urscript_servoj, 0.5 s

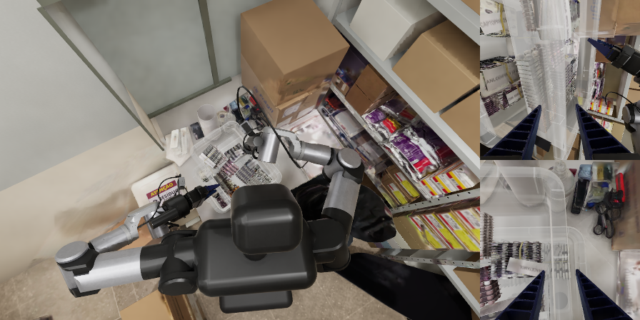R joints -73 -45 55 -109 -56 82 -46, 453 -46 201, 46 21 -86, 52 -85 7, 44. L joints 23 94 -16 -143 21 -5 -30, 254 126 209, 48 -74 -46, 24 -40 89, 51. Camera 20 26 1229, 33 -1 -95, -9 -100 -2
servoj([-1.2825, -0.7804, 0.9561, -1.8990, -0.9691, 1.4383, -0.8104]) # right
rq_move(146) # right
servoj([0.4092, 1.6415, -0.2878, -2.4906, 0.3604, -0.0866, -0.5180]) # left
rq_move(129) # left

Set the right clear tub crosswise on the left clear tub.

servoj([-1.3467, -0.8519, 0.8749, -1.9338, -1.0919, 1.5109, -0.8358]) # right
rq_move(142) # right
servoj([1.4261, 1.6216, 0.6519, -2.5008, 0.2229, -0.3560, -0.6446]) # left
rq_move(127) # left
